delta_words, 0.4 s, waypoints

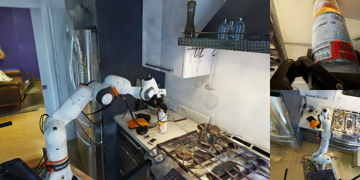R 236 643 1456, 40 88 25, -53 0 85, 74. Camera 842, 0 30 95, 100 0 0

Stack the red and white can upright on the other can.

R right 3 down 9 away 3 tipright 1 close 40
